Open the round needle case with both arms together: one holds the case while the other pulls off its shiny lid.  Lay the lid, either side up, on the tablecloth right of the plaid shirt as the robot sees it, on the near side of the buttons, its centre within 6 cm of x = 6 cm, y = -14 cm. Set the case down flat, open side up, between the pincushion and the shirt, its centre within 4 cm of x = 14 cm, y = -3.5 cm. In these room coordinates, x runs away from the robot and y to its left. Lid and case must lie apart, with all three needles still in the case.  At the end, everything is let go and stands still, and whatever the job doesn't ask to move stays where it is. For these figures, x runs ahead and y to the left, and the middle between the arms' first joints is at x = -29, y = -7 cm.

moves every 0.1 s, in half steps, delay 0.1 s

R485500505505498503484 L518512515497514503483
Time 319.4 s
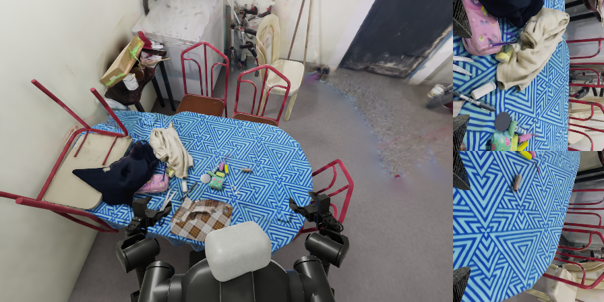C562 R589762331476560577595499530093e581751212 L421764325519560578598498478093e433752209

R472498511512496504484 L535526531494528508483
R458502514514496510486 L545534540492536509486
R454504513514494512494e470492468 L547536539492536509494
R451504516518494511500e485486461 L545536540492536509500
R454506513518494509500 L549536539490536509500
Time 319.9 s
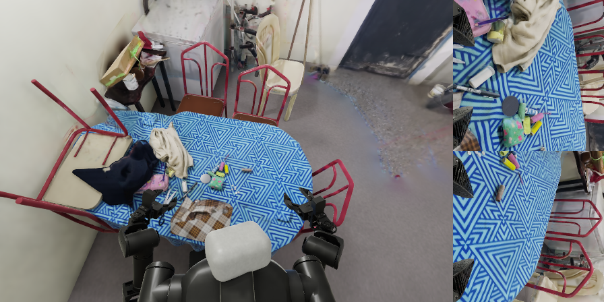C562 R580760336470547583594500534076e573751208 L430771333533565568589503454076e422749215

R444508514517492513500 L545536540491536511500
R439506518519492513500e505484469 L547534539493538511500
R439508518521492512500 L545536540490536509500
R434508517521490512500 L545536540490536509500
R433508520521492514500e504496494 L545536540493536511500
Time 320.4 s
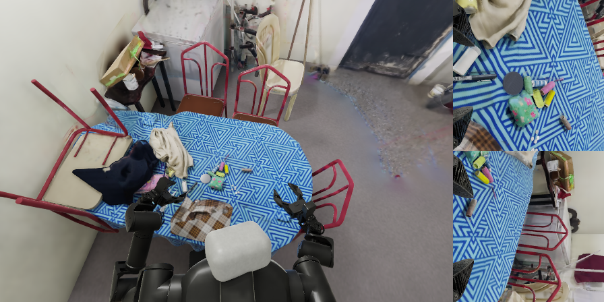C562 R566759341461526588591501541076e571748201 L442779343547573550569505428076e410745231

R433506520521492514500e513500502 L544538538493536511500
R432510518521490514500 L544536538491536511500
R433506522521490514500 L541534541491536511500
R434504524521490514500e513514534 L542534543493536511500
R435500526521490512500e523514539 L541536541493534511500
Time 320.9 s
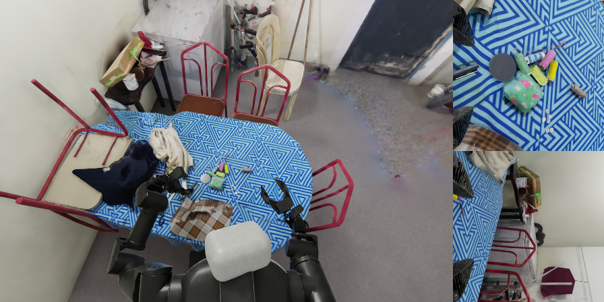C562 R550758347453502588588502547076e570749204 L454788353554579529541505409076e407739252

R438506523520490510500 L545536540490534509500
R440500522520492510500 L545536542490536509500
R449502519516494510500e511514547 L537538536494530508500
R459500516513494508500e529510543 L528536527496520506500
R466504511510494505500 L521534518496514506500
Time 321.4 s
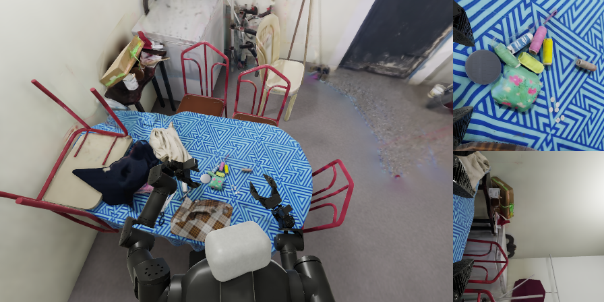C562 R537758351448482583585501553076e572753214 L464797362553585508513501401076e415734272

R474502511508496504500 L515528514497508503500
R484500508505498503500e525502525 L511524507
R487498504505498503500e539498523 L506522504
R485502501 L504518505
R486502502 L504514505
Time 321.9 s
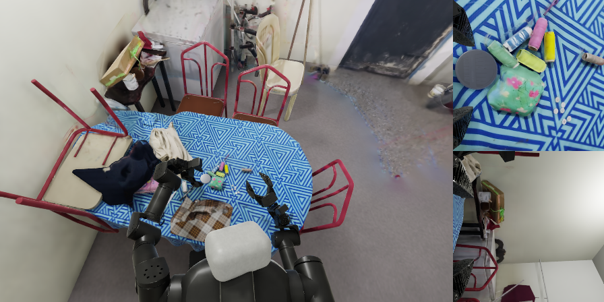C562 R533758353447475581584500555076e578754220 L467803364552585504508500400076e421732277

R493498504503498501500e530498520 L503512503
R493498504e539496523 L503512503
R490502501502498499500 L503512503
R489500499503498501500 L504510505
R494502502e522496516 L503506503
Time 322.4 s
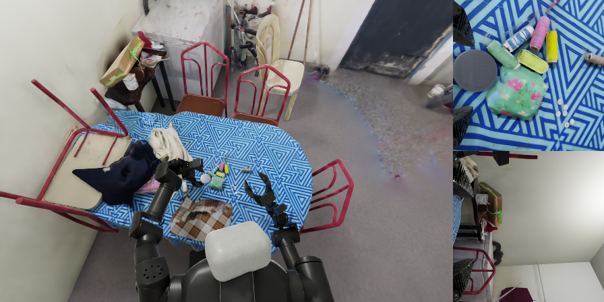C562 R531758354446473580583500556076e583753224 L468806365552585504508500400076e422732278

R496500501e523496513
R496500499
hold
hold
hold
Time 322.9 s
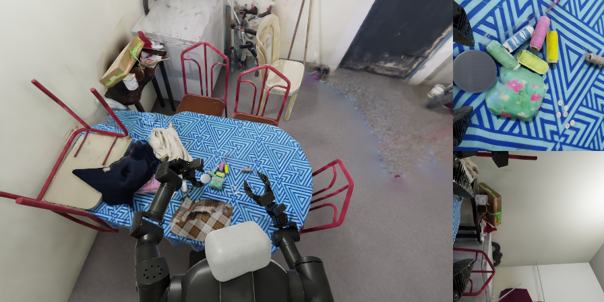C562 R530758354446473580583500556076e585753225 L468807365552586504508500400076e423732279

hold
L504510505
L507516508
L508518506
L506514506
L503508503
L501508502
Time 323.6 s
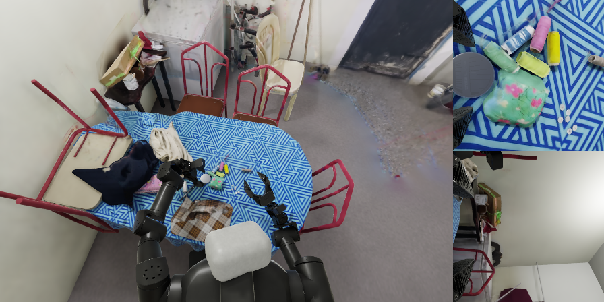C562 R530758354446473580583500556076e585753225 L469810367552586504508500400076e426732281

L501510502
L501512502
L501512502
L500508500500500500476
L499502498500500500476
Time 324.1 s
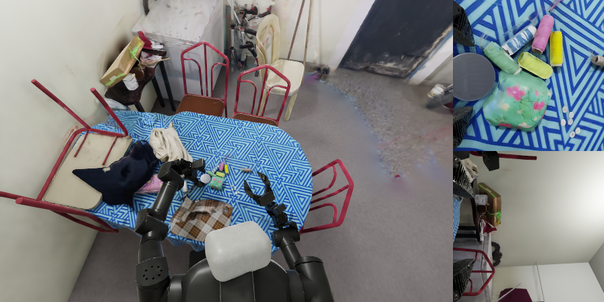C562 R530758354446473580583500556076e585753225 L470813367552586504508500400074e428732282

L500500500500500500480
L500500500500500500490
L499502498500500500490
L499500498500500500490
hold
hold
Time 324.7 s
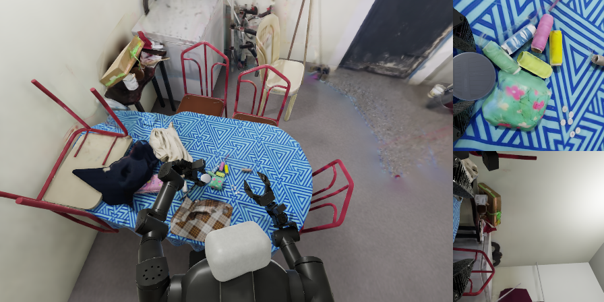C562 R530758354446473580583500556076e585753225 L470813367552585504508500400063e427732282

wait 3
L494486496
L489470491
L492446494
Re520496510 L499430498
Re523494511 L505438503
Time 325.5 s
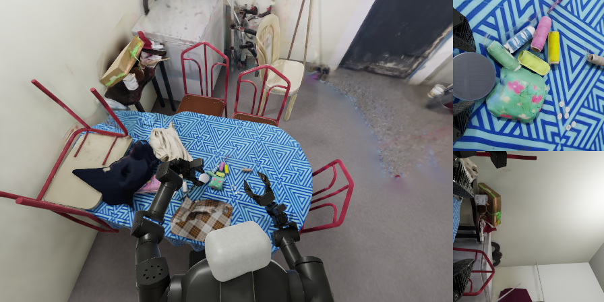C562 R530757354446473580583500556076e585753225 L468805365551586504509499400063e424732279

R497504499 L515442501
R500504500 L525438498
L535430497502500499490
L521454499
L529460499
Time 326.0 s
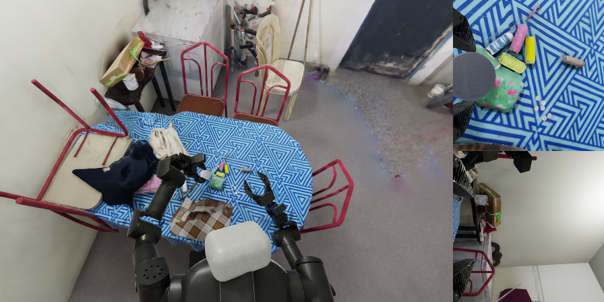C562 R530758354446473580583500556076e588752227 L473791365551586504509500400063e421731279

Re518496509 L539454496
Re518496509 L555440495
L539460498
L539462496
L544456492
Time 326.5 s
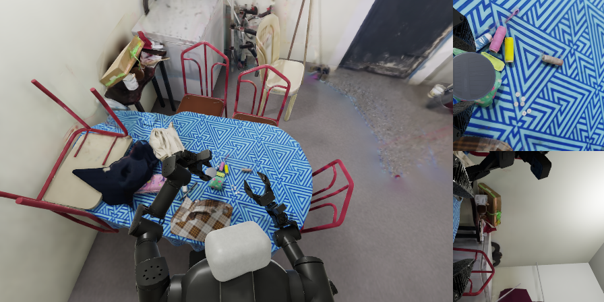C562 R530758354446473580583500556076e590752228 L481780364551586505510500400063e423730281

L559440493502500499490
L539462498e500480519
L539462496e499476521
L536454494
L553440493
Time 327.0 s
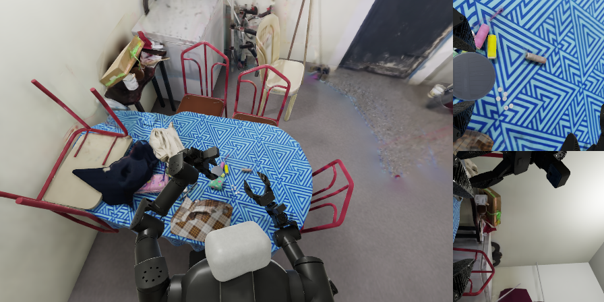C562 R530758354446473580583500556076e590752228 L490770362551586505511499401063e425727284

L539462496
L539464496
L544456494e513470527
Re510498505 L561442493e518460534
Re510498505 L535462497
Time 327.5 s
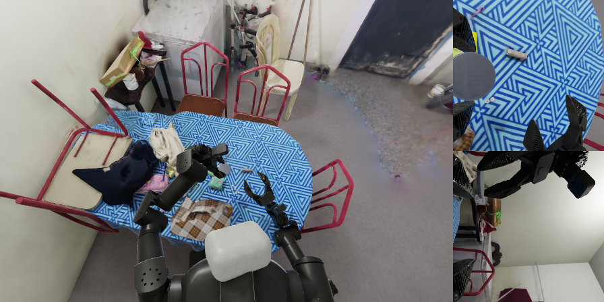C562 R530758354446473580583500556076e590752228 L501759361552586505511499401063e429722290

R493494504505498503500 L541470497
R489486512508500506500 L555470495
R489484516508500506500 L567462493
R487482517508500506500 L564474496e535468524
R489484516508500506500 L556484498e530472522
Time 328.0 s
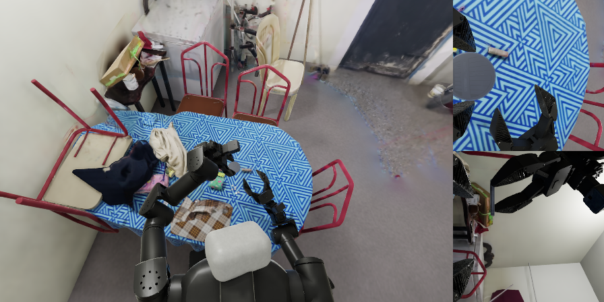C562 R529755356447467578583500556076e588753232 L513751360552585505510500401063e436717295

R490486514506500506500 L544490500
R493490511504500505500e502500525 L537494498
R494492508e509498522 L527496499
R492492507504500501500 L521498501500498500490
R494492508505500503500 L520500502
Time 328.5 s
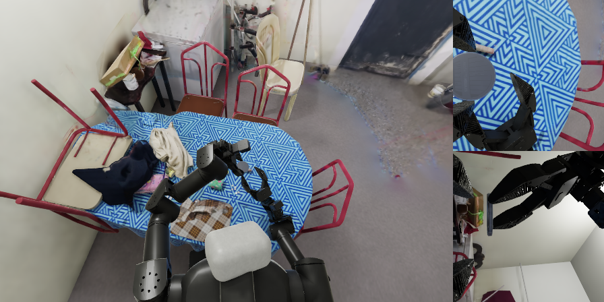C562 R527752359448461576583500556076e585754237 L522749359551586505510500401063e442713298

R494494508 L519500500
R496492508503500503500 L515498501e504486507
R496492506 L513498502e502484508
R494494506503500503500e507496523 L509498501
R496494506e510496524 L511502501
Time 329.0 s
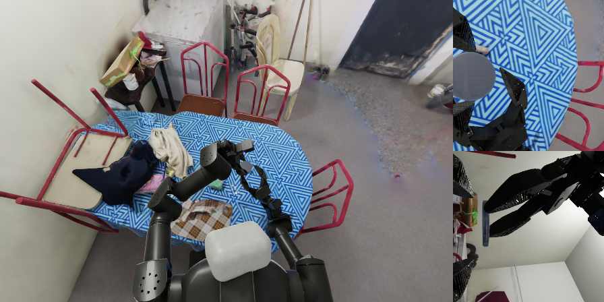C562 R526750361449458575583500556076e583754240 L526749359552585506511500401063e444711299

R495498504502500499500 L513500500
L508500499
hold
hold
hold
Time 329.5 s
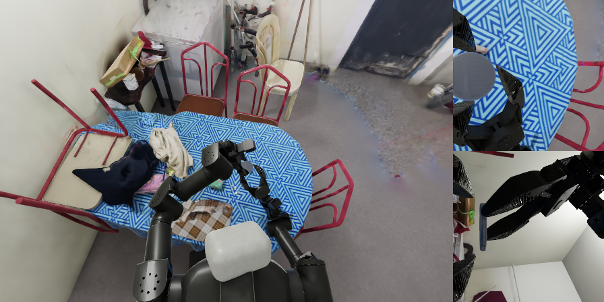C562 R525750361450457575583500556076e584754243 L527749360551586506511500401063e445711299

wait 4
R500498500
R500494500
R500492500
R499492498
R499498498500500500475
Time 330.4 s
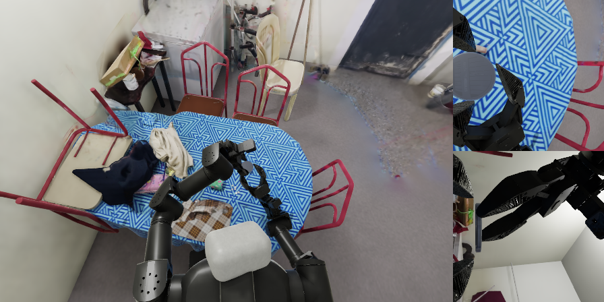C562 R525748362450456575583500556076e584753243 L528749359551586506511500401063e445711300

R501500497500500500475e508496506
R501502497500500500480e508496506
R500500500500498500492
R500500500500500500492
R500500500500500500492
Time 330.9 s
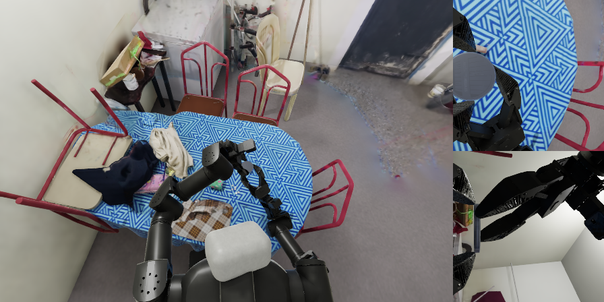C562 R525748361450456574583500556061e586753243 L528749359551586506511500401063e445711300

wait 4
L500494500
L500490500
L500482500
L500476500
L501472502
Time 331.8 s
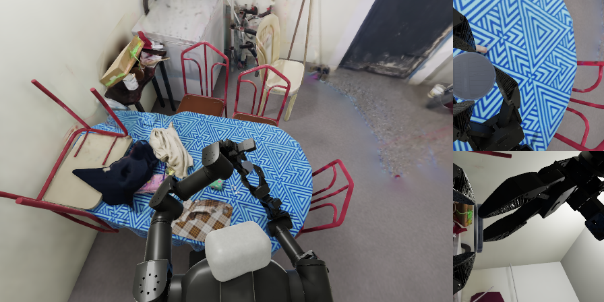C562 R525748361449456574583500556061e586753243 L528747359551586505511500401063e445710300

L500472500
L502484499
L502494499
Le494492502
hold
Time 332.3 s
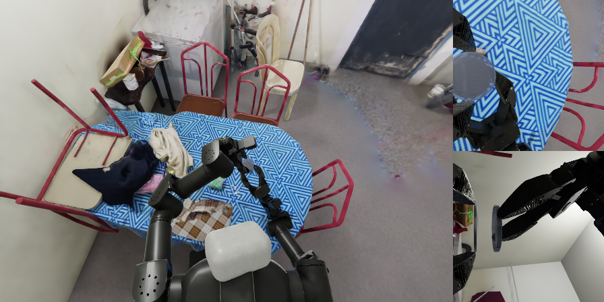C562 R525748361449456574583500556061e586753243 L528743359552586505511500401063e446707301

L494500502
hold
hold
hold
hold
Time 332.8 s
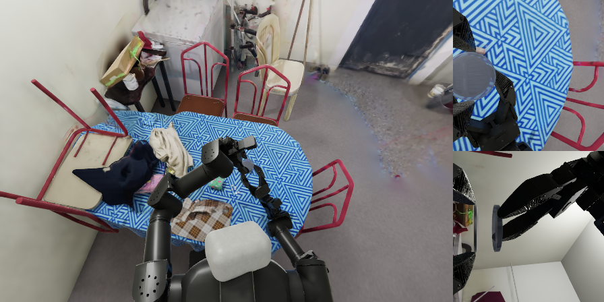C562 R525748361449456574583500556061e586753243 L528743359551586505511500401063e445706301

hold
hold
hold
L478498490
L455498479
L439500469
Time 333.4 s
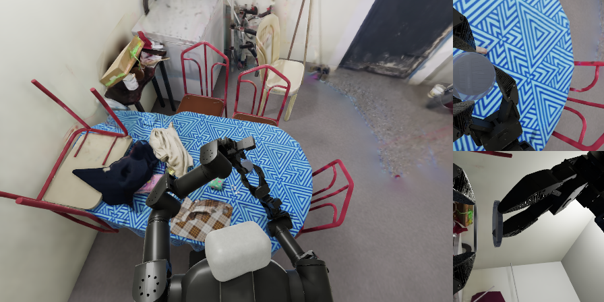C562 R525748361449456574583500556061e586753243 L525743358551586506511500401063e442707301

L438500464
L440500465
L453522461500502500490
L465542457
L471548457
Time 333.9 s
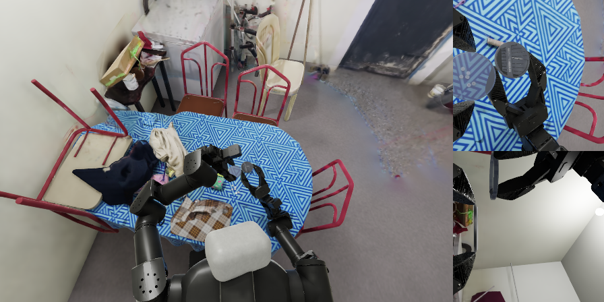C562 R525748361449456574583500556061e586753243 L511745349551586506510500401063e428711296

L489552466
L507560470500502500490
L514566466
L516568465
L516570465
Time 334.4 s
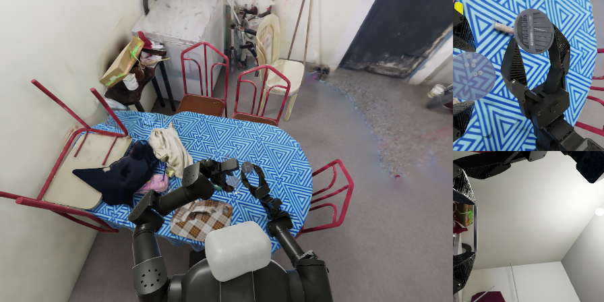C562 R525748361449456574583500556061e586753243 L510759341551586506510501400063e424722288

L516568465
L518566465
L520568466497502499490
L520568464
L516568465
